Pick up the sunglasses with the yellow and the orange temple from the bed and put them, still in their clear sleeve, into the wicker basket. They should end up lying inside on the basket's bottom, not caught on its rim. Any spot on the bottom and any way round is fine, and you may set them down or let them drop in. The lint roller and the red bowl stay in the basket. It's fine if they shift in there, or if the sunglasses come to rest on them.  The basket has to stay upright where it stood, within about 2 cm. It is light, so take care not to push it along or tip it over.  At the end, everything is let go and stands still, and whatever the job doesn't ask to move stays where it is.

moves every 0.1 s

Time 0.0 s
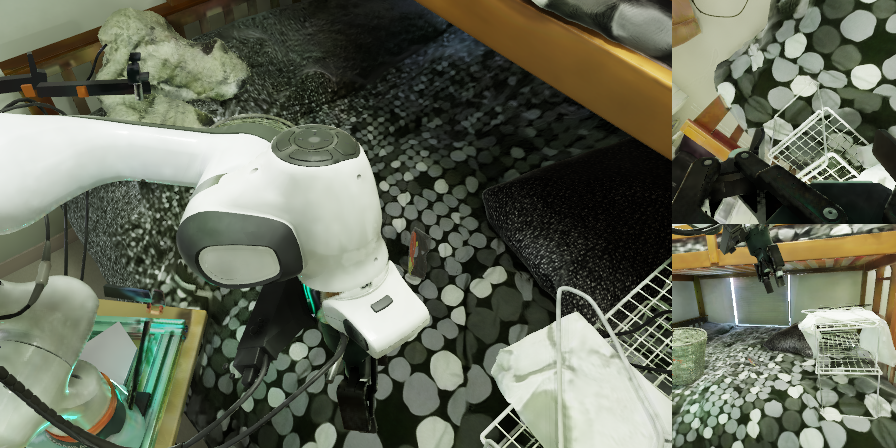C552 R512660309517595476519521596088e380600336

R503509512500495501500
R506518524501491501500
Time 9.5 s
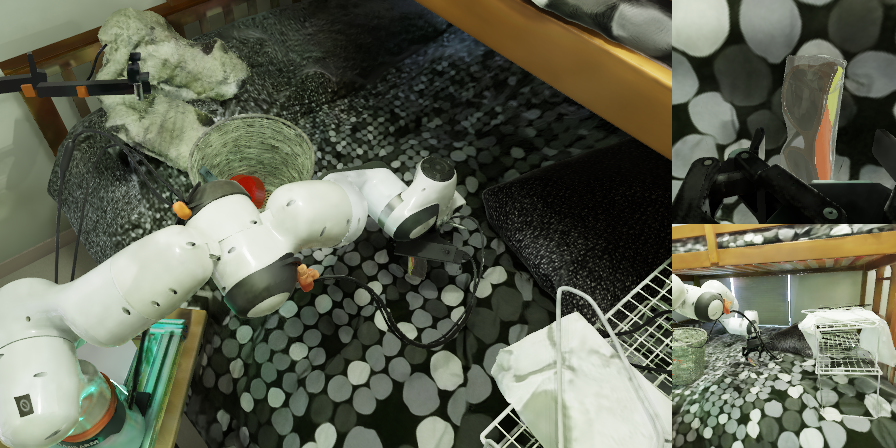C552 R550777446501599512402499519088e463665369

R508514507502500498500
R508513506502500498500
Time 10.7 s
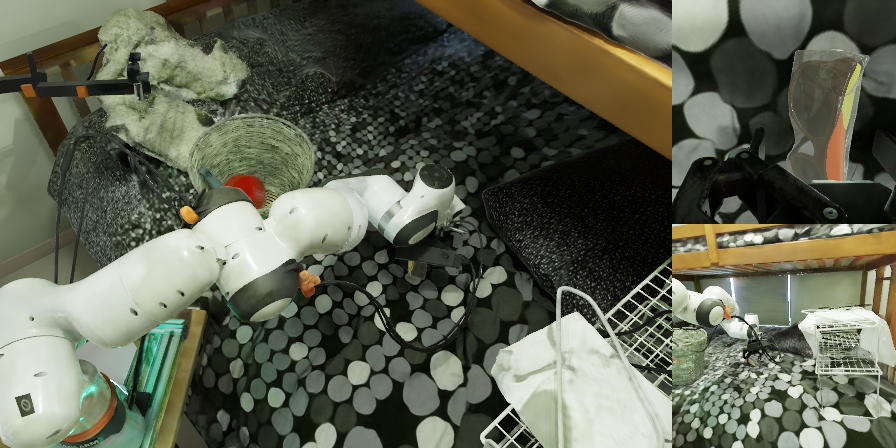C552 R552782447503599513402501520088e464670370

R502502501
hold
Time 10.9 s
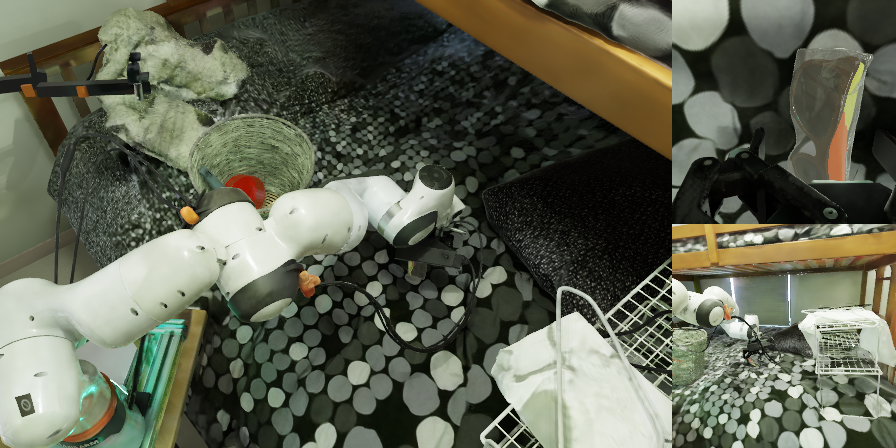C552 R552782448504599514402501520088e464670370

hold
hold
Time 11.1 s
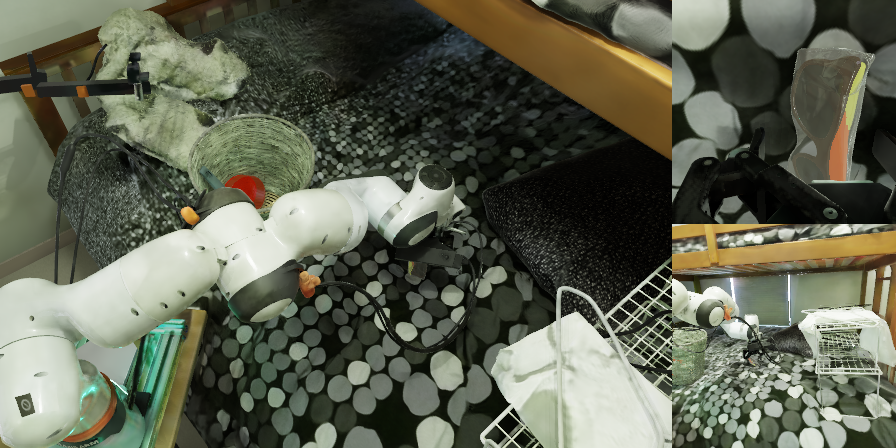C552 R552782448504599514402501520088e464670370

hold
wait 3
R499500500499499501460
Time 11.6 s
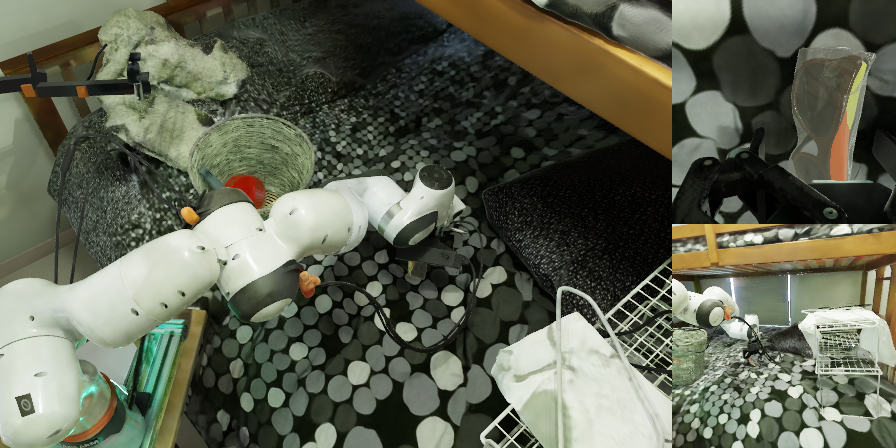C552 R552782448504599514402501520087e464670370

R499500500499499501460
R499500500499500501460
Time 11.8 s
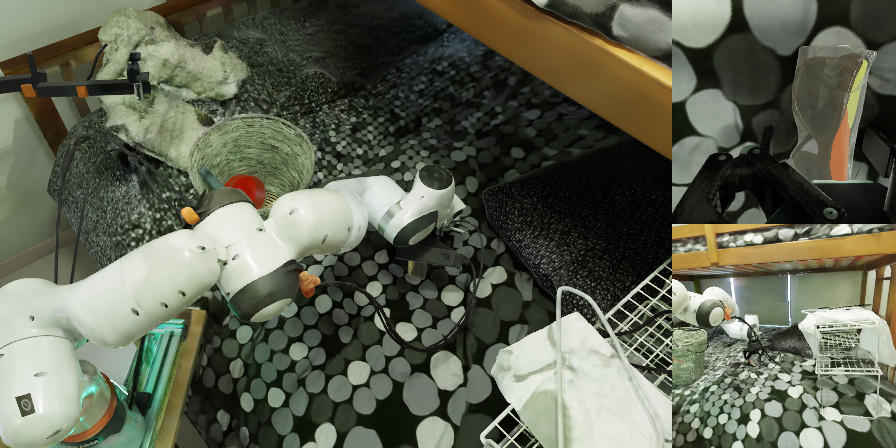C552 R552782448504599514402501520070e464671370

R499500499499500501460
R499500498499500501460
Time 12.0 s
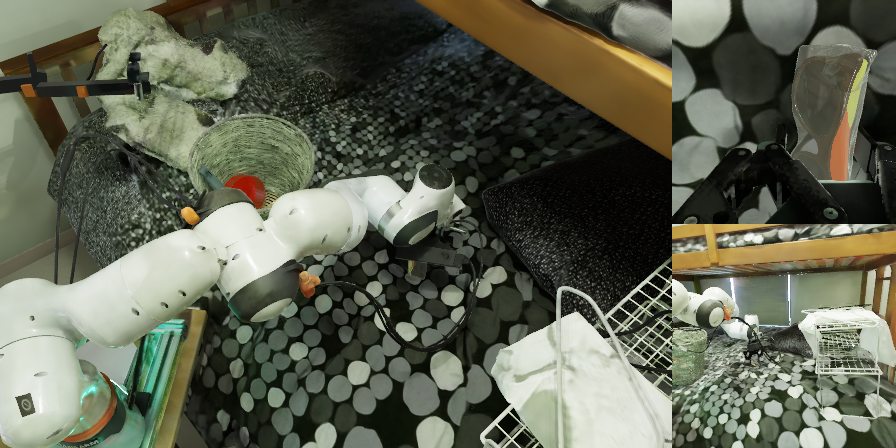C552 R552782448504599514402501520051e464671371

R499499498500500501460
R499499499500500501460
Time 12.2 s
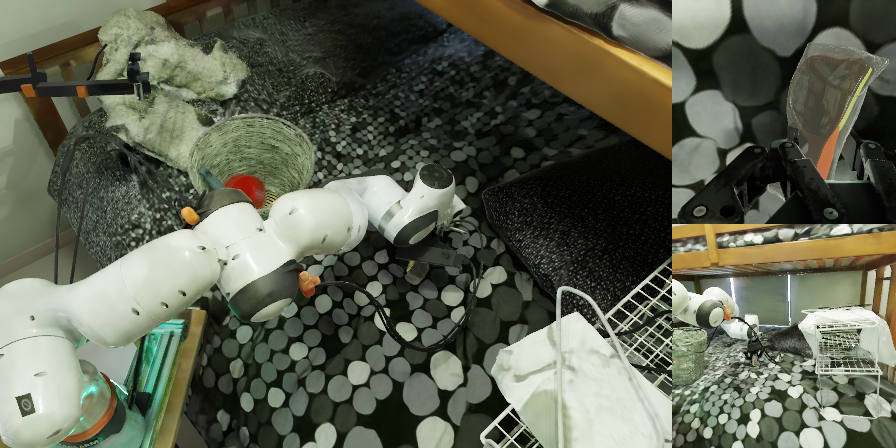C552 R552782448504599513402501520038e464671371

R499499499500500500462
R499499500500500500462
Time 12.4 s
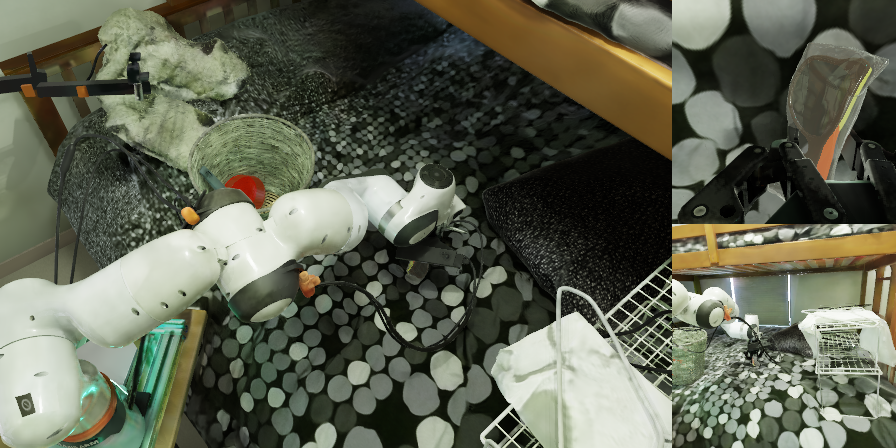C552 R552782448504599513402501520038e464671371

R499499500500500500462
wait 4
R495477499
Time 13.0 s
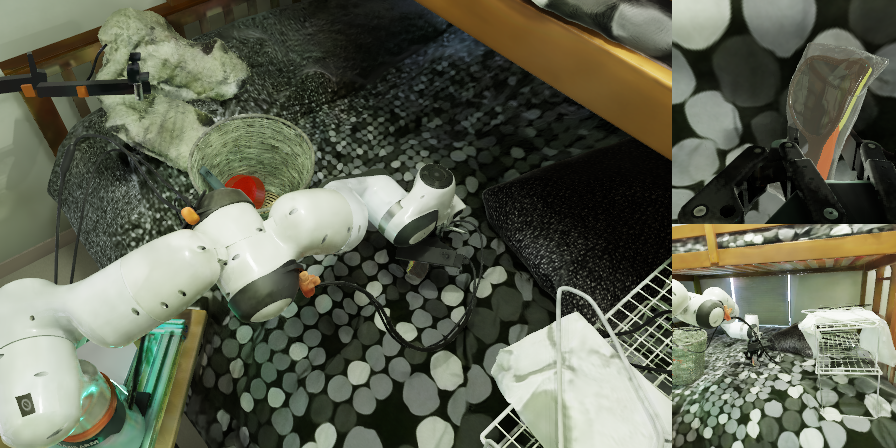C552 R552782448504599513402501520038e464670371

R490455499
R482435499
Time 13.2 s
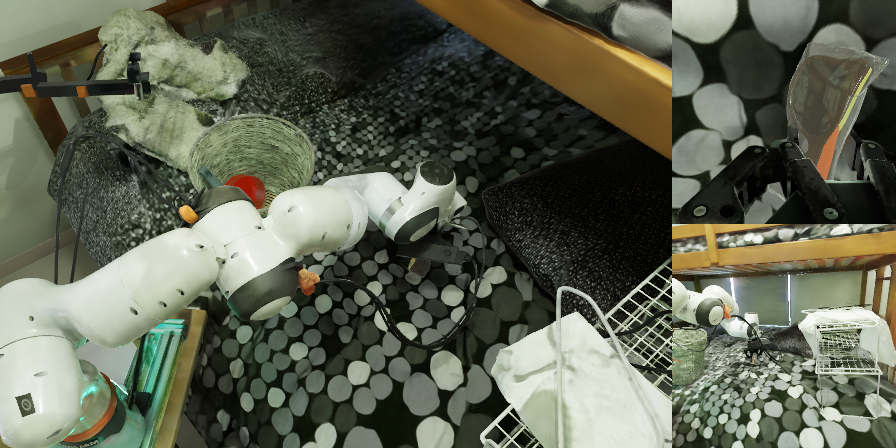C552 R553778448505599514402502520038e463668370

R473422497
R463418495500500503490
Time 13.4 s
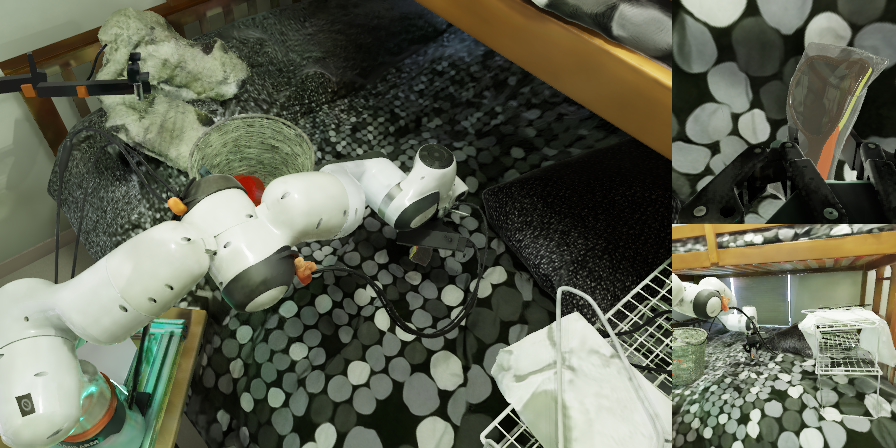C552 R552767450506599514402504519038e462660369

R457420492500500505490
R452424490500500506490
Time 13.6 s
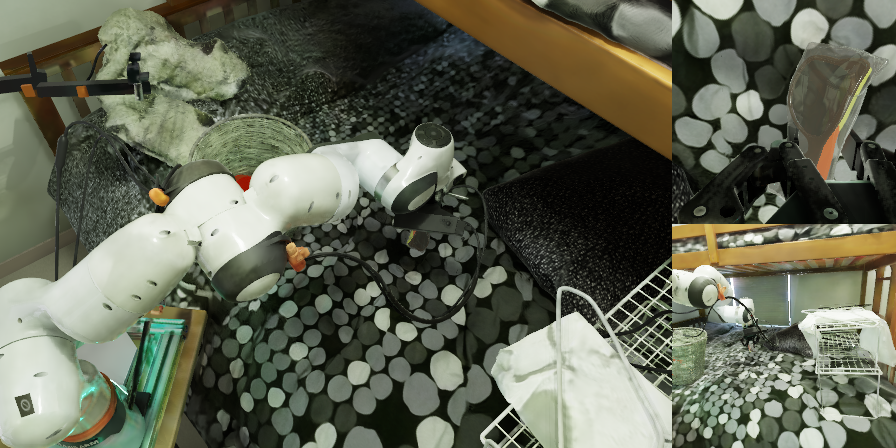C552 R549755450506599514402503518038e459651368

R449428490500501506490
R446431491500501506490
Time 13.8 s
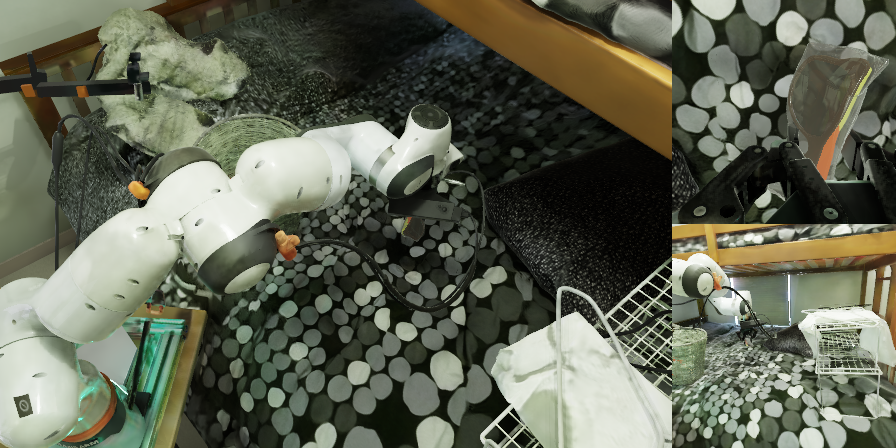C552 R544744450504599514401502517038e456642366

R444433493501501506490
R442435494501501506490
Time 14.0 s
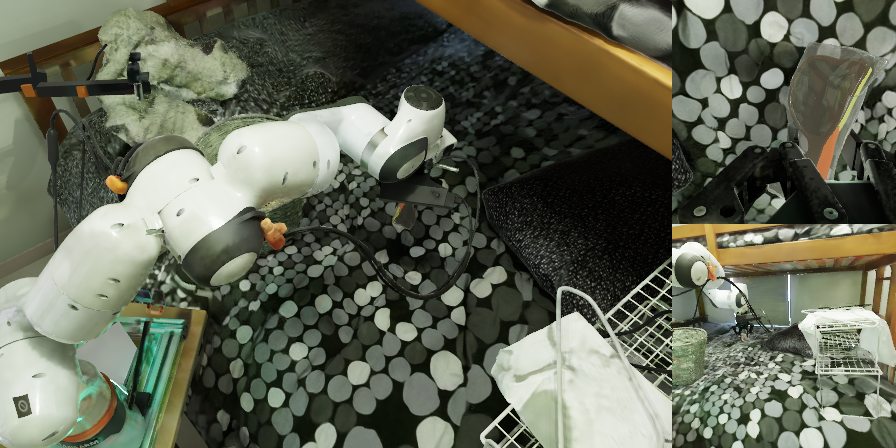C552 R538734451502599514401500517038e452635364

R441437494501501506490
R439439495500501505490
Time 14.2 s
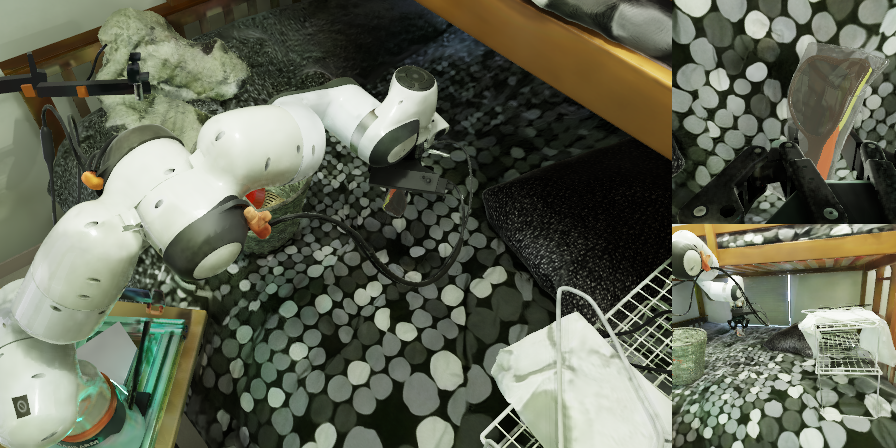C552 R533727452501599514401499516038e449630362

R437441496500501505490
R434444498500501505490
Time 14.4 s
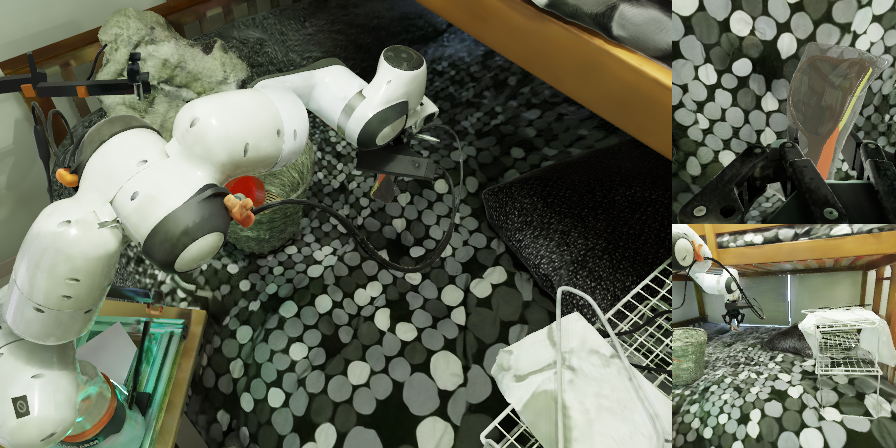C552 R524715453499599514401497516038e443623360

R432447499501501505490
R430452499501501504490
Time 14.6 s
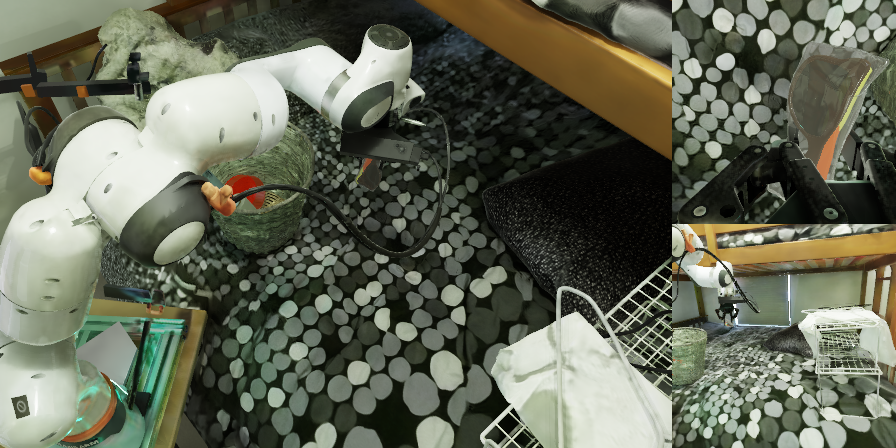C552 R516707455497599515401495515038e437618358

R429456500500501504490
R433466499500501504490
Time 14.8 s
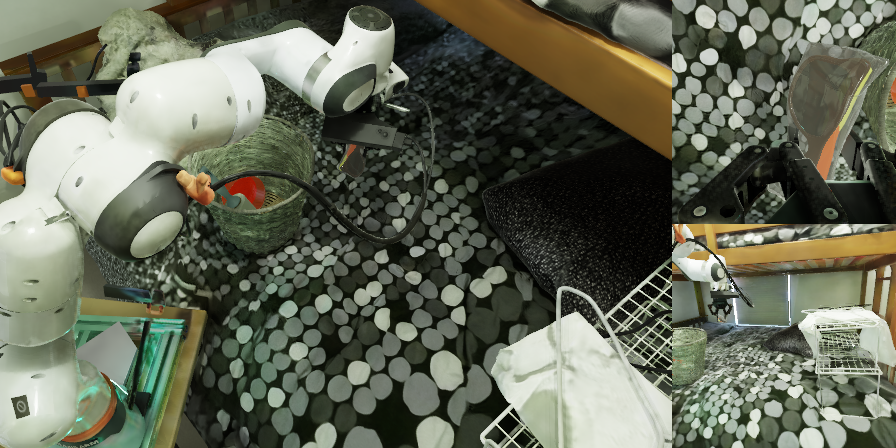C552 R507700456496599515401493514038e432614357

R438474499500501504490
R442480500500501503490
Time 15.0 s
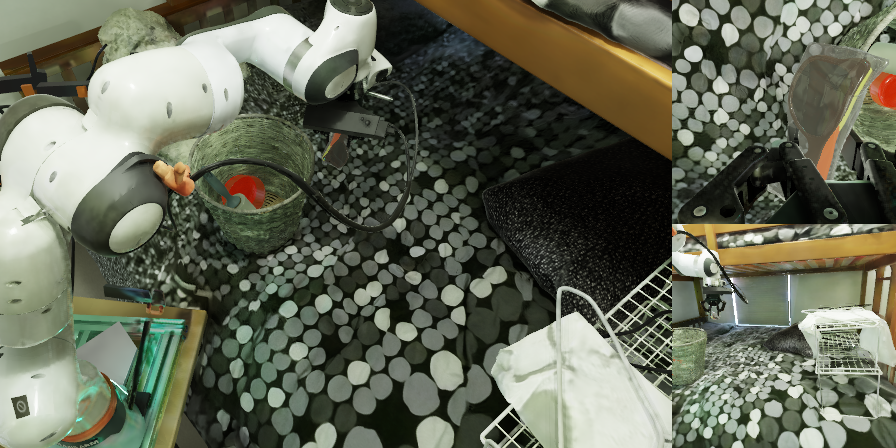C552 R499695458494599515401492514038e427611355

R458490497500502503490
R458493499500502503490
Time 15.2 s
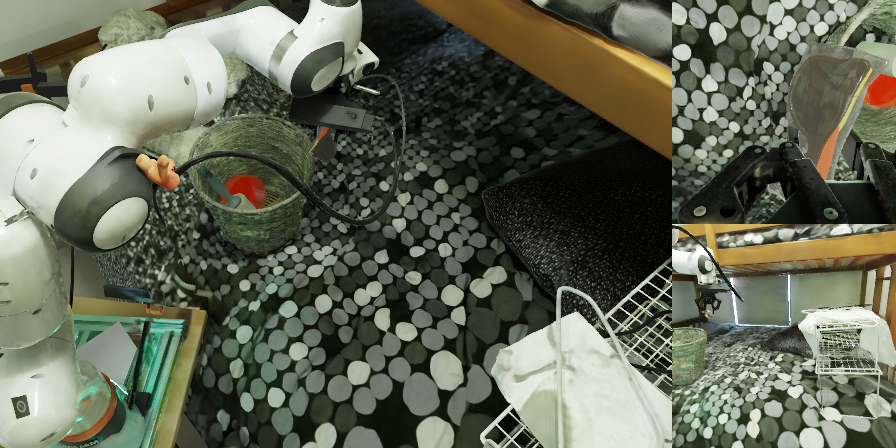C552 R493693458494599515401492513038e424609355

R455495501500502503490
R449494504500502503490
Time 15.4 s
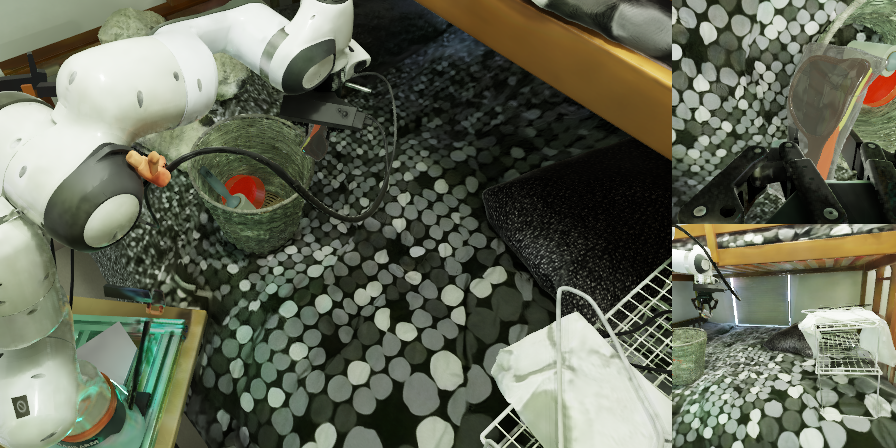C552 R488692459493598516401490513038e421608354

R458496502
R456498503
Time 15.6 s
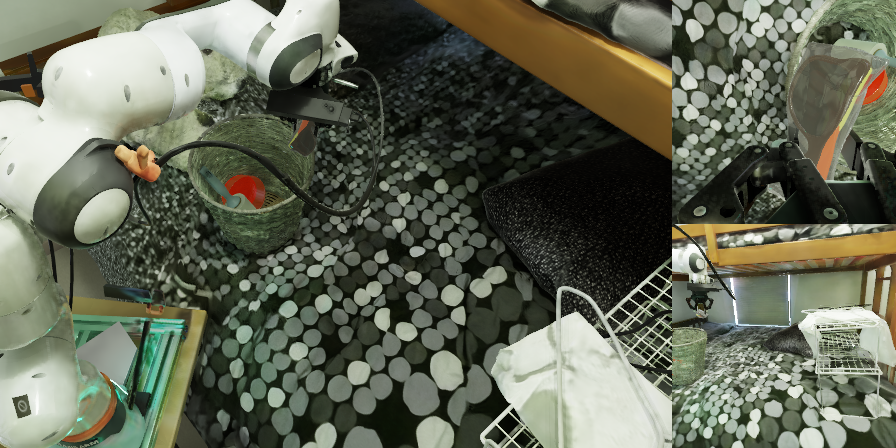C552 R482691461492598516401490513038e419607354

R454501504500501502490
R451504505
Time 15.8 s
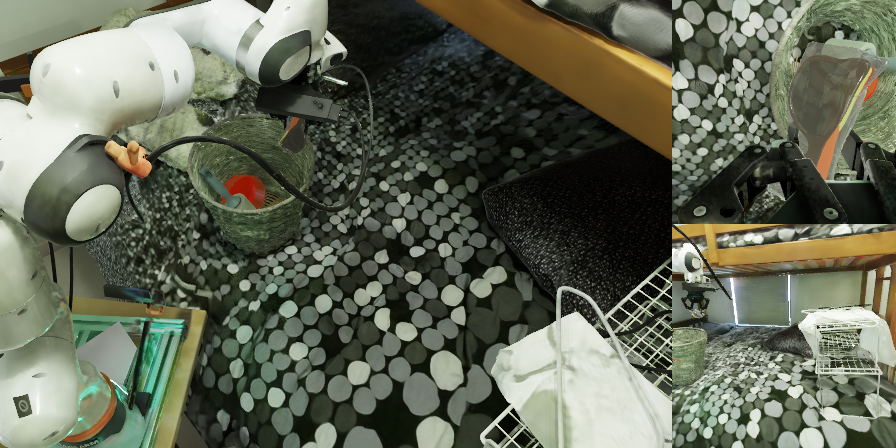C552 R479690462491598515401489513038e417606354

R459504504
R464506503
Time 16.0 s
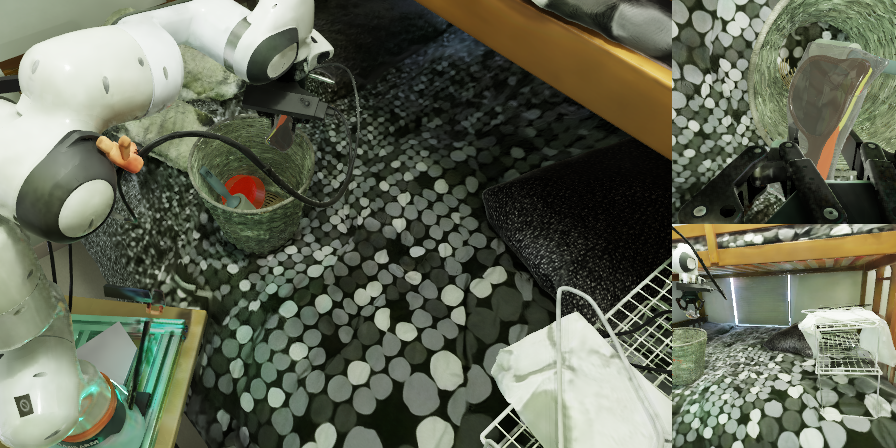C552 R472691463490598515401488512038e415605353

R470507503501503501490
R474509504501503501490
